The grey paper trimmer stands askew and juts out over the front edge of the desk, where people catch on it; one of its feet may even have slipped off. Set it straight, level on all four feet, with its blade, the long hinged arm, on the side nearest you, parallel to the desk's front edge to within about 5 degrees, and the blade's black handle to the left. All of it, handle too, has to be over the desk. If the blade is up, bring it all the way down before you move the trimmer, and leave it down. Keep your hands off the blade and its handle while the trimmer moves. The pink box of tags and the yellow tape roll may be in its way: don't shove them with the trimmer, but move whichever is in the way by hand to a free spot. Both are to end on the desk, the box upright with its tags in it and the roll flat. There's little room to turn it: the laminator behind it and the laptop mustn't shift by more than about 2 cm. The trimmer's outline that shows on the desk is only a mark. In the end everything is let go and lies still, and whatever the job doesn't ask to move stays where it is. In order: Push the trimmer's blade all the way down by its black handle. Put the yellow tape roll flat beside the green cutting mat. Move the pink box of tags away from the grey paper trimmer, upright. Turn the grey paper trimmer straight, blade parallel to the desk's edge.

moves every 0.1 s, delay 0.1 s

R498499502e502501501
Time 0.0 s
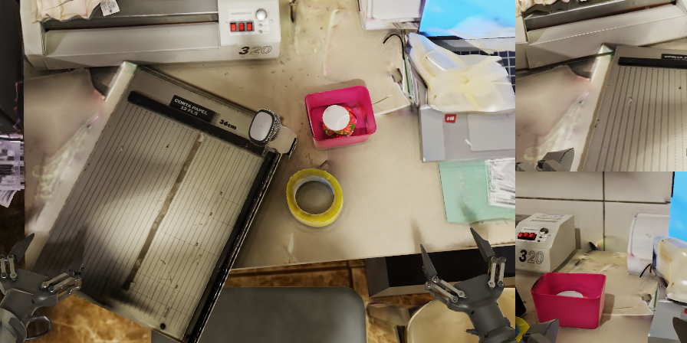C575 R577779299470526592595499532090e584721146 L416778296521558579596501474089e417735151

R493494507502497501500e509503505
R485488514504493502500e520506512
R479481521505489503500e530509520
R473475525506486504500e538511527
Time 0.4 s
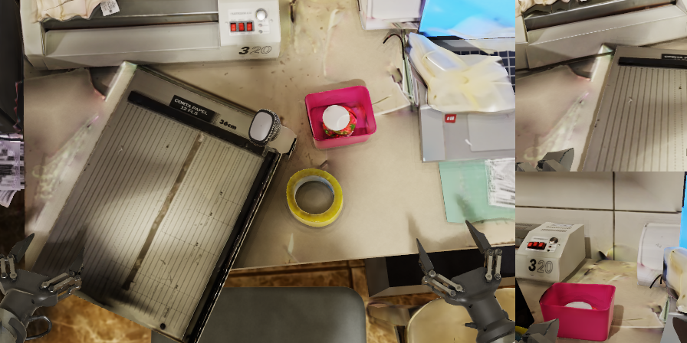C575 R573776302464523590593500537090e589722149 L416778296521558579596501474089e417735151

R468469528508484504500e545510535
R463465529508481503500e550508543
R459460528508479502500e553505551
R458455527509478501500e554499558
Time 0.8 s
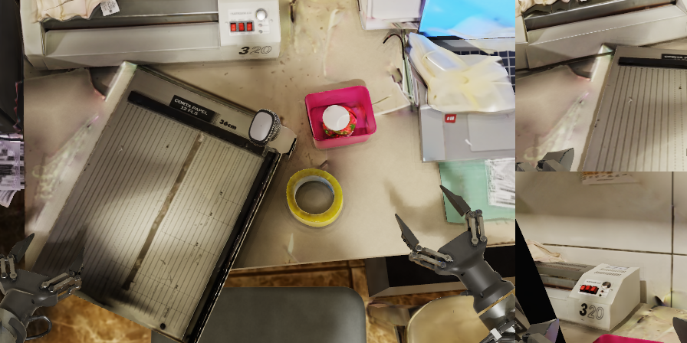C575 R560763313443511582582501557090e606725163 L416778296521558579596501474089e417735151

R456452523509477501500e553493565
R456450519509476499500e550485570
R457450514508476498500e545476572
R459450510508476496500e539468573
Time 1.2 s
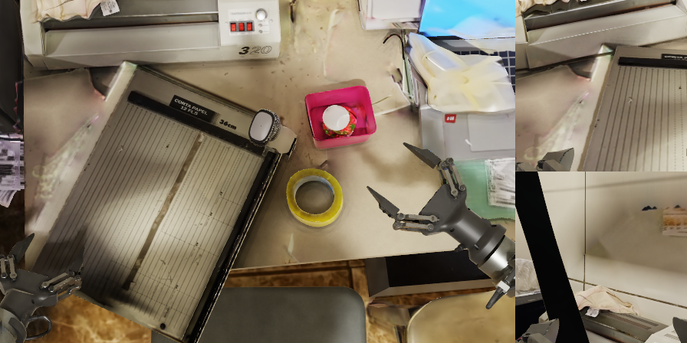C575 R546746320423502564564496577090e623723183 L416778296521558579596501474089e417735151

R461451506508477495500e532460571
R463451503507478494500e525453568
R466455500506480492500e517448562
R469458498506482492500e510445555
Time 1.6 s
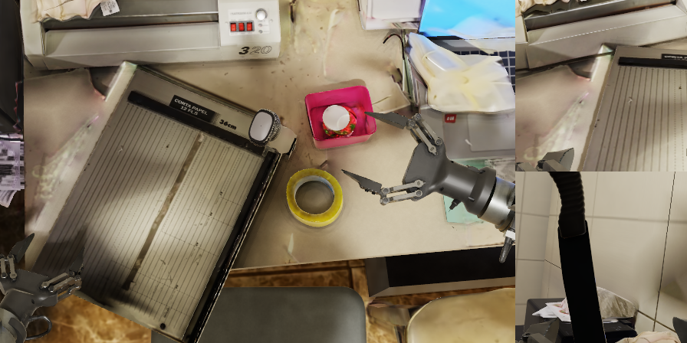C575 R529724323406501535534485593090e637707212 L416778296521558579596501474089e417735151

R472462496506484492500e503444548
R475468494505486491500e498446540
R477472494504488492500e495450532
R482475495504491493500e493455524
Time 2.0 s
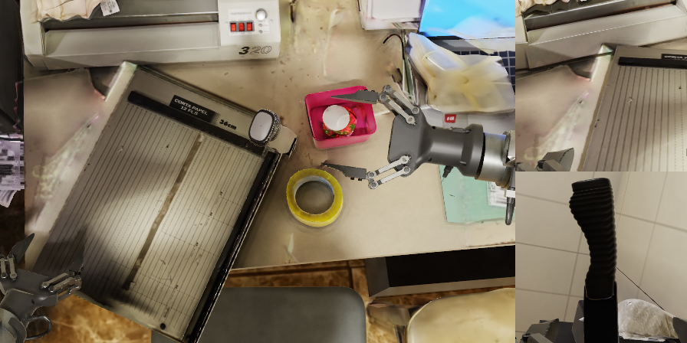C575 R519710321401509515512477597090e638687230 L416778296521558579596501474089e417735151

R486480495503493494500e492463518
R490486496502495495500e493472512
R494492498502497497500e495483508
R497497500e498493504
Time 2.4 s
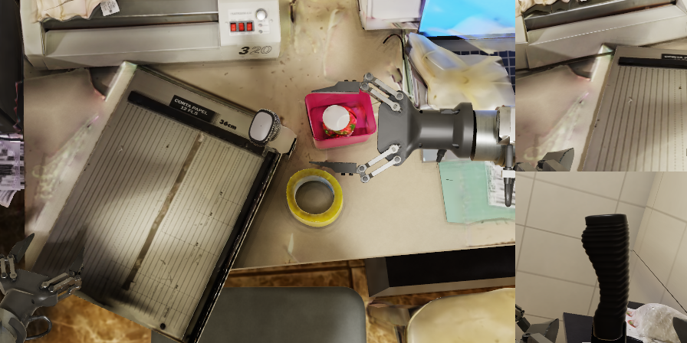C575 R513702319401515506502473596090e636674236 L416778296521558579596501474089e417735151

R499500500
hold
hold
hold
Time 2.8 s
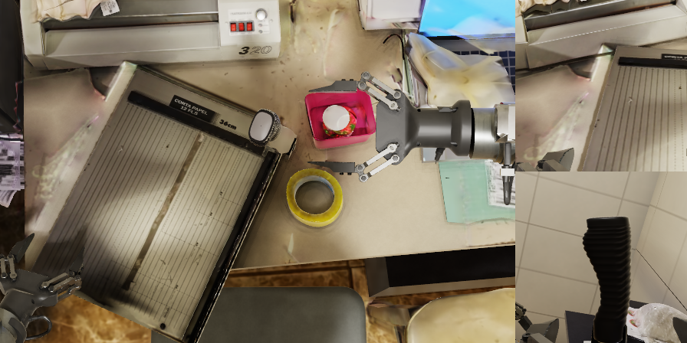C575 R513702319401516506501473596090e635672238 L416778296521558579596501474089e417735151

R490502500
R479504499
R466507496500499499485
R460509496500499499485
R459510493501498499474
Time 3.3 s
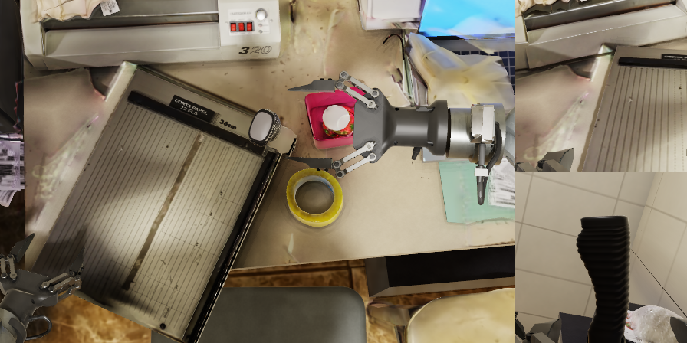C575 R506703321401516507503472596086e634668241 L416778296521558579596501474089e417735151

R461511490501498500482
R468514472506498502479
R474518454510497504487
R477520446511497506492
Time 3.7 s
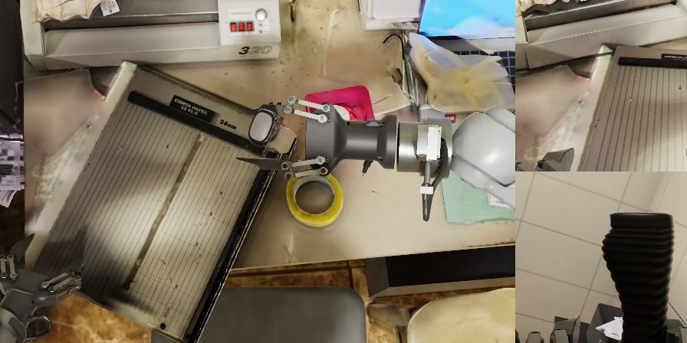C575 R490707315401513508503463593055e629663251 L416778296521558579596501474089e417735151

R478523445510496507500e508528502
R480526447510496507500e505531509
R481527449510496507500
R481530450510495506500
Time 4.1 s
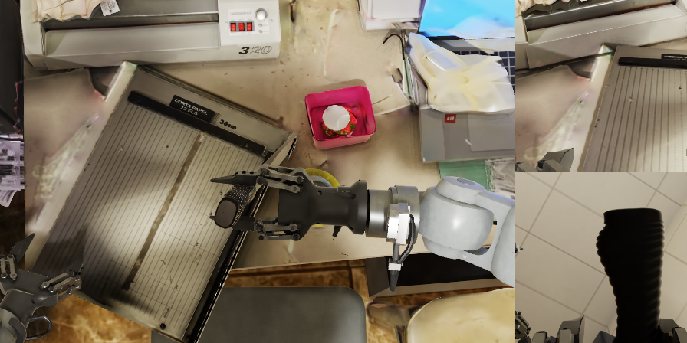C575 R482715296400503506503446584051e631672253 L416778296521558579596501474089e417735151

R481532450510494506500
R482536451509493505500e488534534
R482538453509493505500e485539535
R484538459510494505500
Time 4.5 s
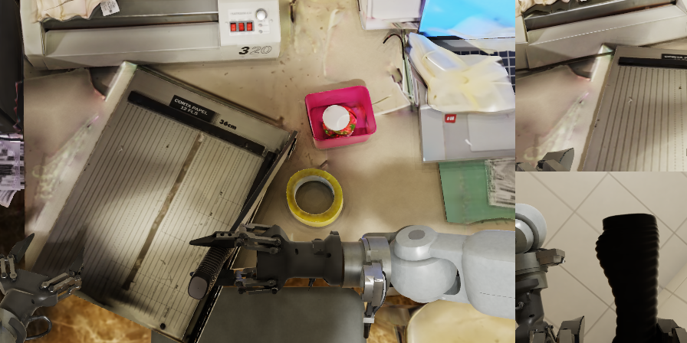C575 R475727279400495498502432573050e627683264 L416778296521558579596501474089e417735151

R485539462509494504500
R487537467508494503500
R488535470508495502500
R489535474509497502500
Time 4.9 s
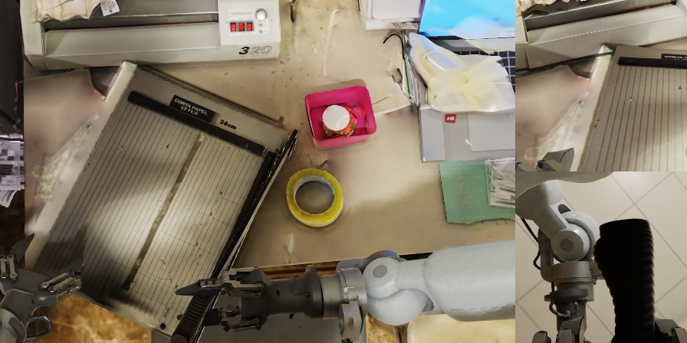C575 R469741265401490490501421562050e620697276 L416778296521558579596501474089e417735151

R490535475508498501500
R490536477508498501500
R491535478509498501500
R491536479510499501500
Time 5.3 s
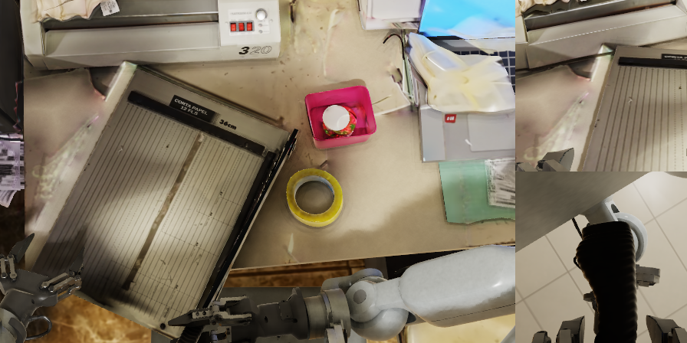C575 R466755256402490486501413550050e613709281 L416778296521558579596501474089e417735151

R492537480509499501500
R492540480510498500500
R492543480511498500500
R492547482512498501500
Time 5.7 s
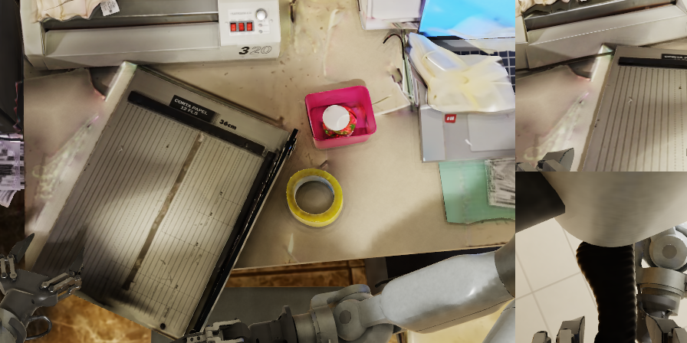C575 R463768250402492483501407538050e606719284 L416778296521558579596501474089e417735151

R492551482513498501500
R493554484513497500500
R494553486513497500500
R495545489511497500500
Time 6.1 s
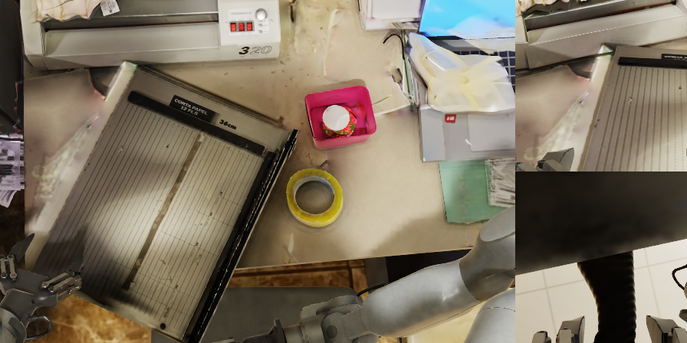C575 R460790243402495479501401517050e596732285 L416778296521558579596501474089e417735151

R496539491509497500500
R498529494507497501500
R499523495506498500500
R499518496505499500500
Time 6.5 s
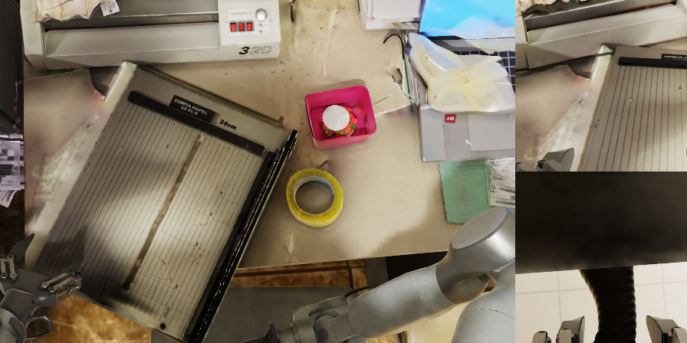C575 R459804241403498475501400505050e589740284 L416778296521558579596501474089e417735151

R499516496504499500500e488507502
R499509497e490504502
R499503497
hold
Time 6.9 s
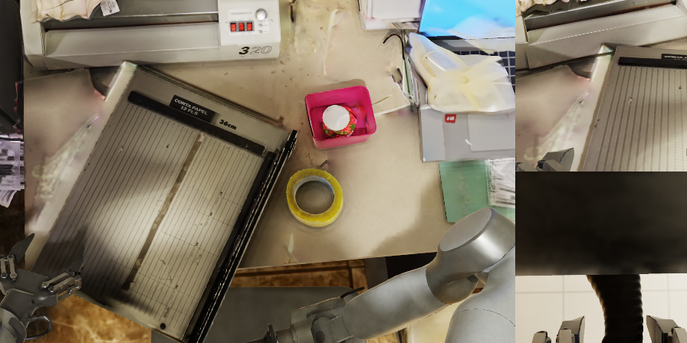C575 R459809240403499474501400500050e586742284 L416778296521558579596501474089e417735151

hold
hold
R501501500500500500518
R501500500500500500518
R500500500500500500513
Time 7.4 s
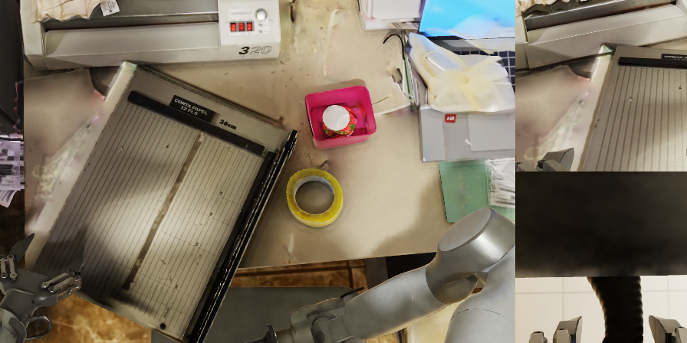C575 R459809240403499474501400500054e586742284 L416778296521558579596501474089e417735151

hold
hold
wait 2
R510500503
R521501506
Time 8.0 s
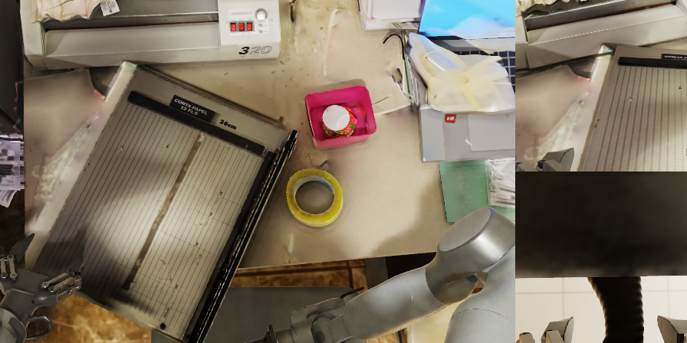C575 R459809240403499474501400500068e586741284 L416778296521558579596501474089e417735151

R536502512499500499500
R545502516498501499500
R545501530490508496500
R541499539482513493500
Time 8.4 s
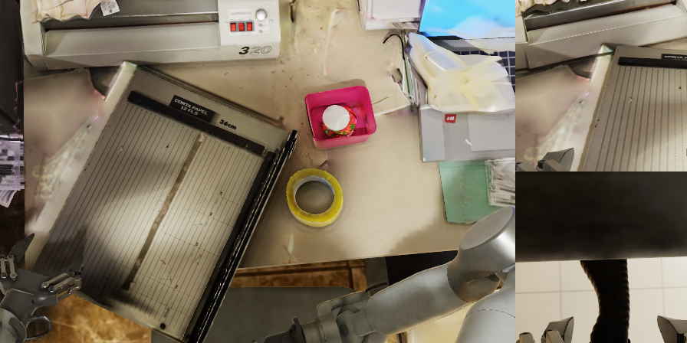C575 R472809245403498476501400505068e594737283 L416778296521558579596501474089e417735151

R537496543478516492495
R534494543477516493495
R534494543477516493494e530472490
R534494543478516493500
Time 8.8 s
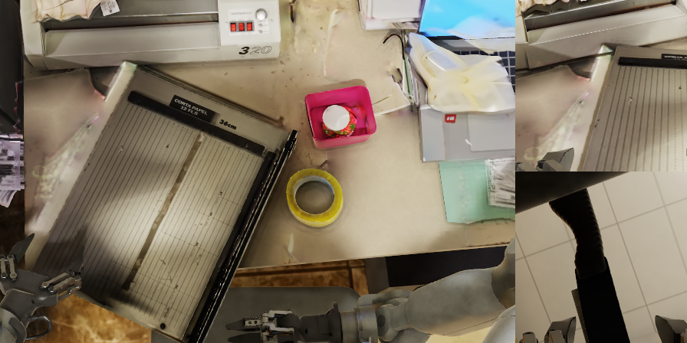C575 R486808261400504497495407537064e607728278 L416778296521558579596501474089e417735151

R534493542478516493495
R534492542478517493500
R534492543478516493495
R533491543478516493500
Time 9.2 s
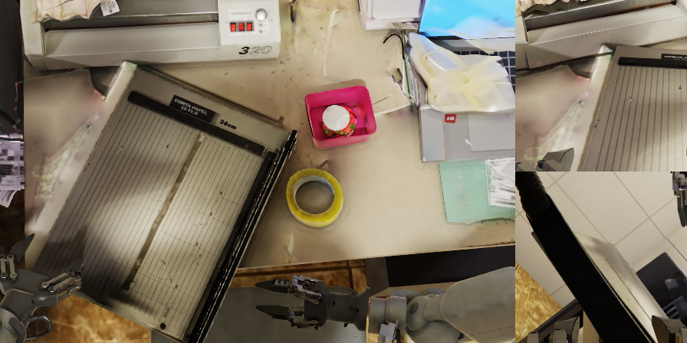C575 R499807277403516516498425566058e618716273 L416778296521558579596501474089e417735151

R533490545479516493495
R533488544479516494500
R533488545479517494495
R532487545479517494500
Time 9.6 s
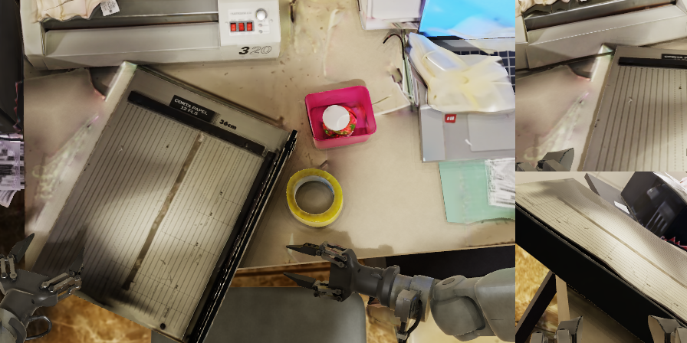C575 R513805293411534529509451587053e626700266 L416778296521558579596501474089e417735151

R531486544479516494495
R531486546480516494500
R530486547480516494495
R530486547480515494500
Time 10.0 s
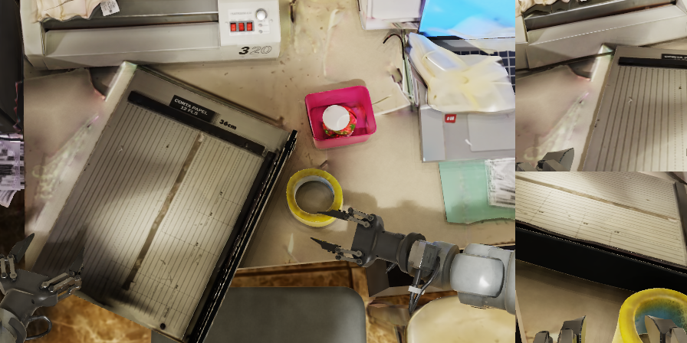C575 R526804309423554533527481594048e630687259 L416778296521558579596501474089e417735151

R527486544482514494500
R527487543484513494500
R518489532488509496500
R512490526493506497500
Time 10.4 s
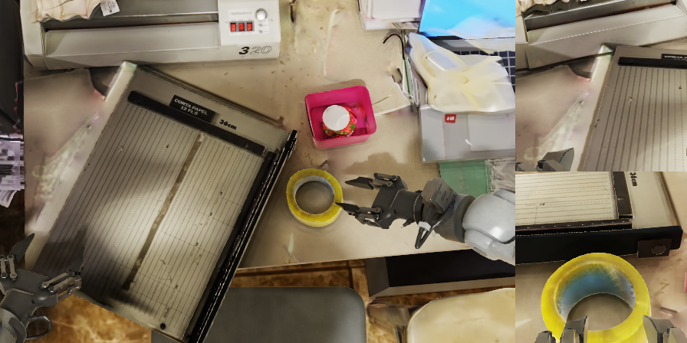C575 R538801323434569530545505589045e630679257 L416778296521558579596501474089e417735151

R506495513497503499500
R502496507
R499498502
R499499501
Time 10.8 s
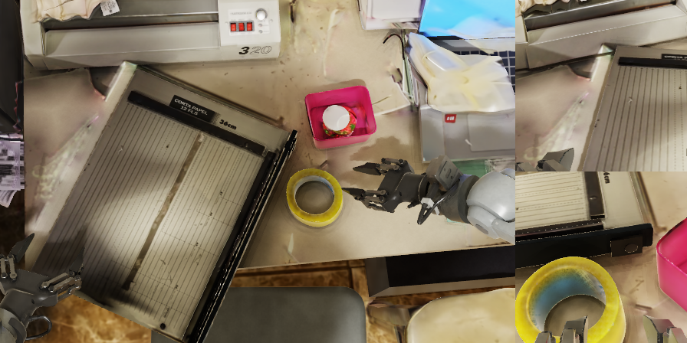C575 R540800327437572529549508587045e630677258 L416778296521558579596501474089e417735151

hold
R499498502
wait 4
R494508503
R487515506
R481524505
R478527505
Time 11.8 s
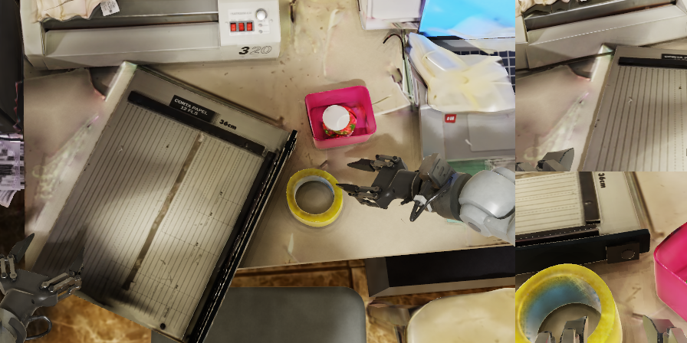C575 R537802330436571531550507586045e627678264 L416778296521558579596501474089e417735151

R481525504
R484521503
R488515502
R490512501
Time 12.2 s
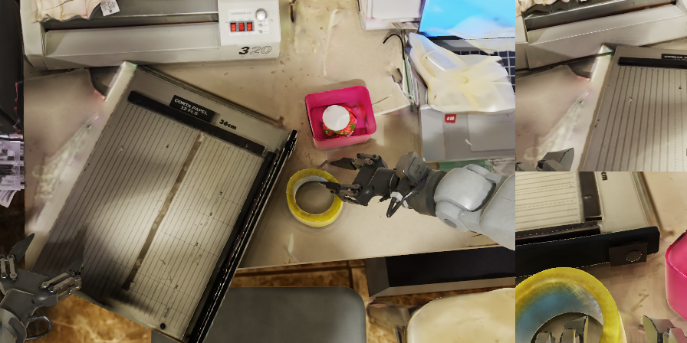C575 R531810333436571530549507587045e621682273 L416778296521558579596501474089e417735151

R495507501500499500460
R498504500500500500460
R500502499500500499467
R500501499499500499483
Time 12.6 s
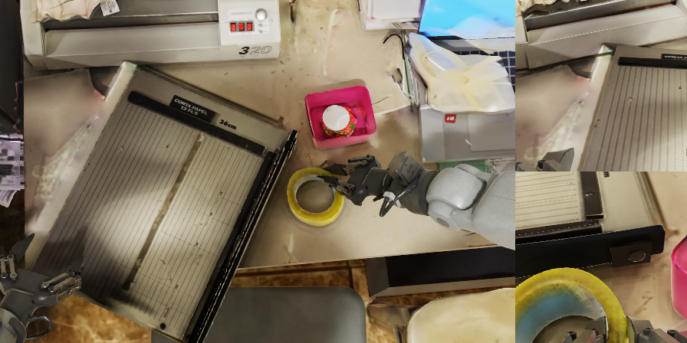C575 R528812333436571530549507587018e619684277 L416778296521558579596501474089e417735151

R499501498499499500483
R500501498499499500483
R501494499
R500487499
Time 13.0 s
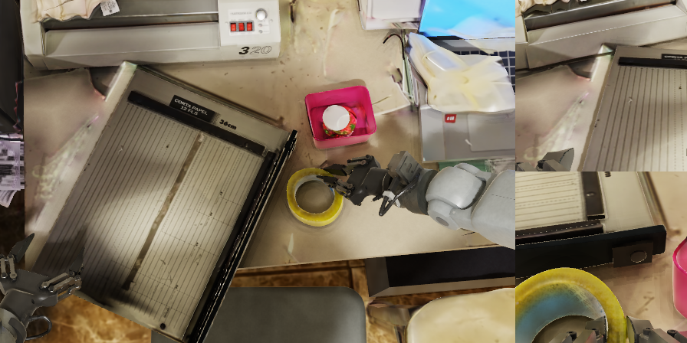C575 R528812333436571529549508587018e619683277 L416778296521558579596501474089e417735151

R499483500
R499483501
R500490501
R500495500
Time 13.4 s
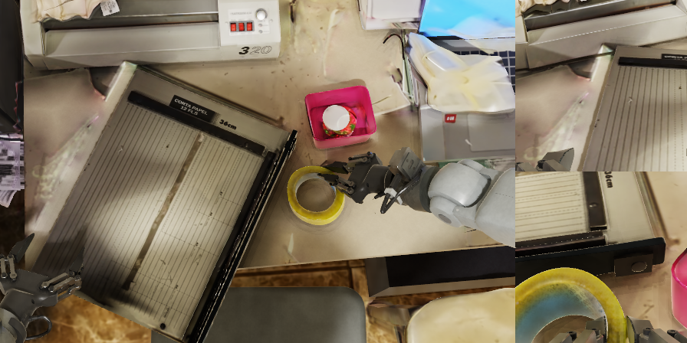C575 R528807333437572529549508587018e621681274 L416778296521558579596501474089e417735151

hold
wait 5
R512500500
R524500500
R545501502
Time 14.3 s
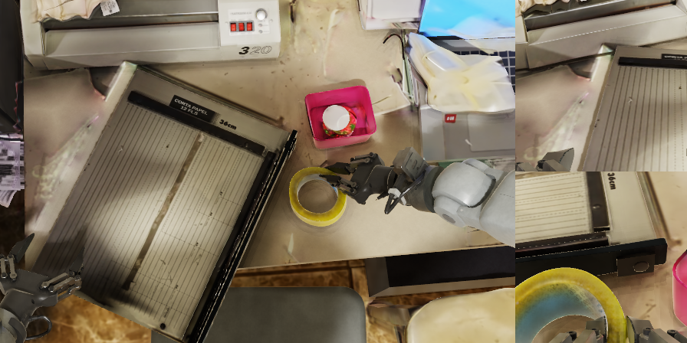C575 R529807332436572528548509587018e622680273 L416778296521558579596501474089e417735151

R557500502
R566500503
R567499504
R554505505
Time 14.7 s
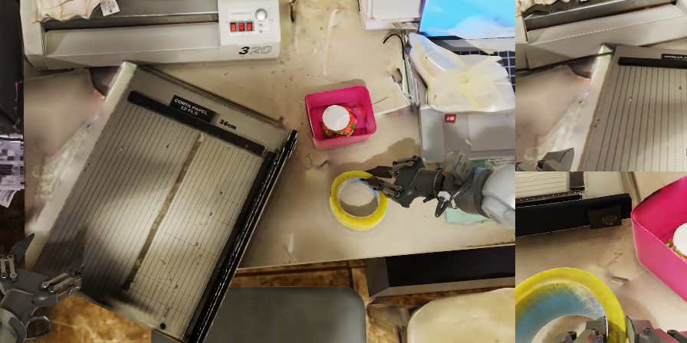C575 R551807331436572527547509588018e629680261 L416778296521558579596501474089e417735151

R542512505
R521515501
R510516499
R501509499
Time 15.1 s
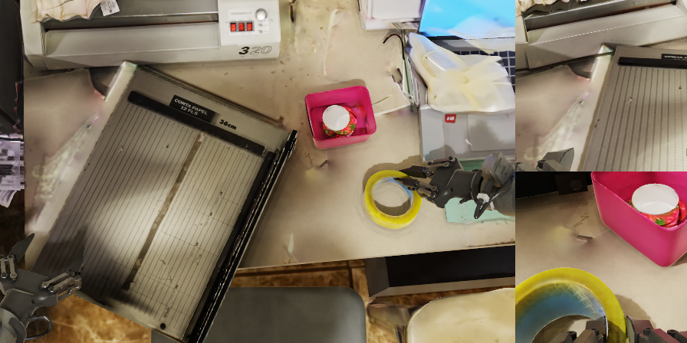C575 R565811331436572529549508587018e631682256 L416778296521558579596501474089e417735151

R499503502
R499500503
R500500502
R500500502
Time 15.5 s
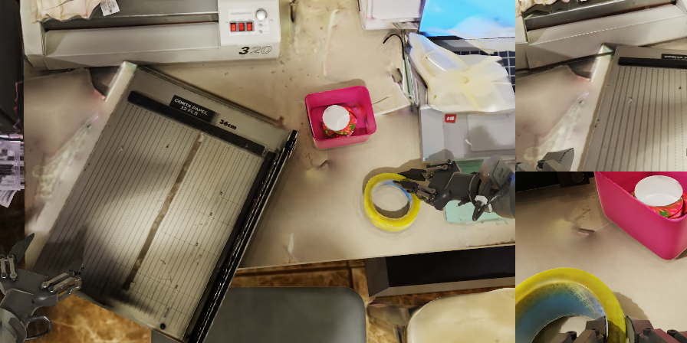C575 R564812331436572529549508587018e631683257 L416778296521558579596501474089e417735151

R500500502
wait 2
R500500501501500500524
R500500500501500500524
R500500499500500500521
R500500499500500500507
hold
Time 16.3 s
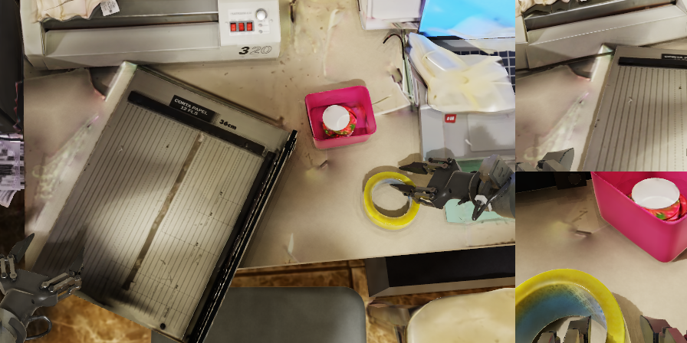C575 R564812332436571530549507587041e631683257 L416778296521558579596501474089e417735151

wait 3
R507492497
R513484494
R521471493500502500500
R525462493500503501500
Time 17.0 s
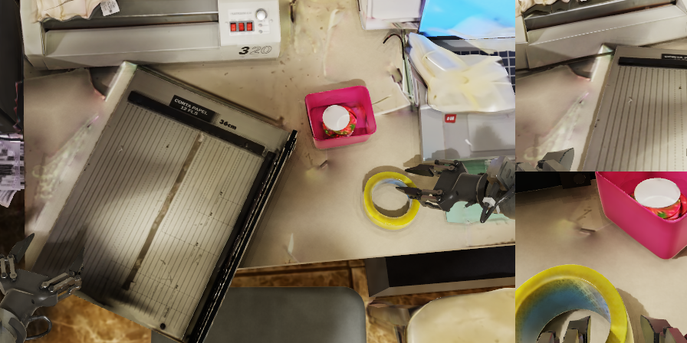C575 R568809329437572528548508587041e633683251 L416778296521558579596501474089e417735151

R508468511501515502500
R491479528502526503500
R475487526500527504496
R474492526499527503500
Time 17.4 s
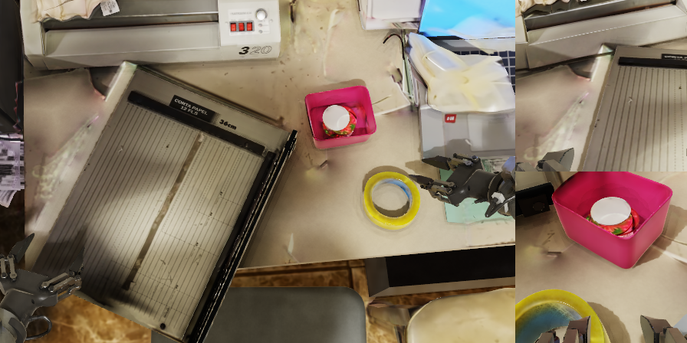C575 R571799335445572543569509572041e638686236 L416778296521558579596501474089e417735151

R472497524498526502495
R470499522498526502500
R470500520498524502500
R470502517498521502500
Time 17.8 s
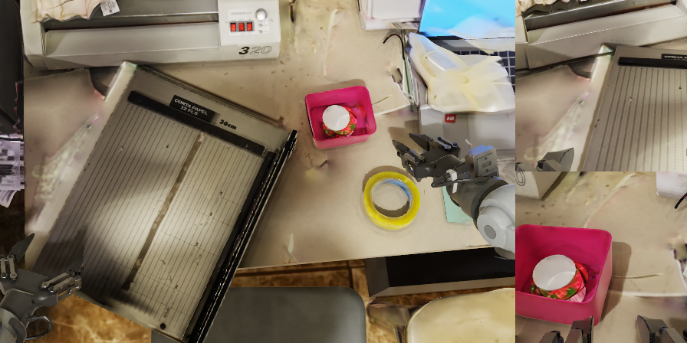C575 R564797347466570563592512537036e635683247 L416778296521558579596501474089e417735151

R476502512498514501500
R480502507498509501500e483496534
R490501504499505500500e490496519
R493501501
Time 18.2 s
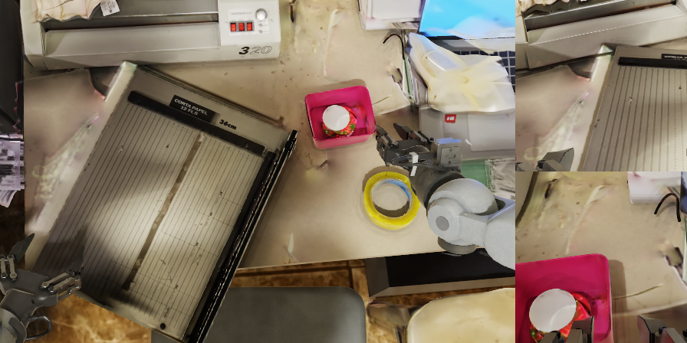C575 R557797352478571567598514516036e629681262 L416778296521558579596501474089e417735151

R497501500
hold
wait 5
R499507507500499500500
R498514515
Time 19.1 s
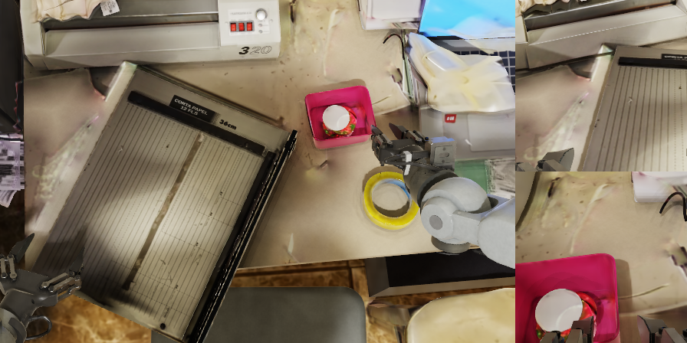C575 R555797353478571567598514517036e627681265 L416778296521558579596501474089e417735151

R496522521
R493525522
R492523518
R493519515
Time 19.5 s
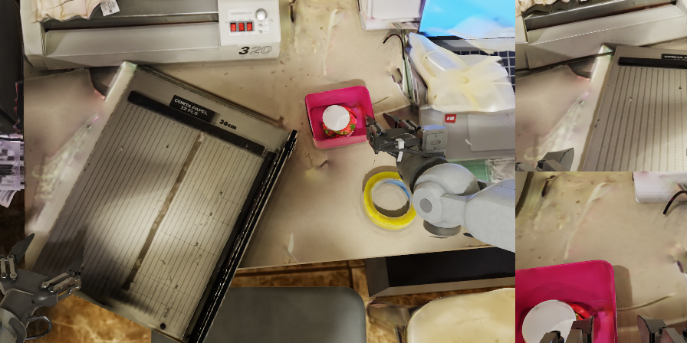C575 R554805361478571567598514517036e622684273 L416778296521558579596501474089e417735151

R495514511
R496511509
R498506505500499500465
R499502502500499500465
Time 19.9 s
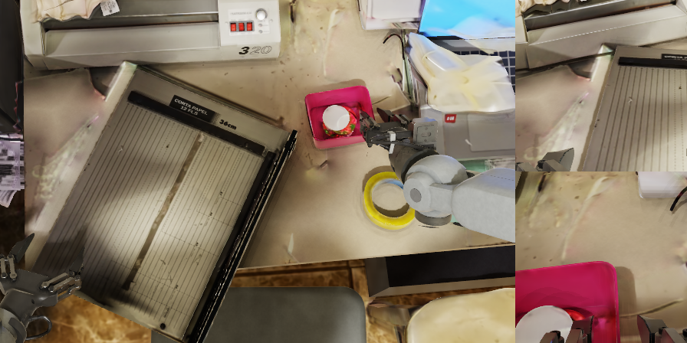C575 R552810365478571567598514517031e618687279 L416778296521558579596501474089e417735151

R500500501500500500476
hold
hold
hold
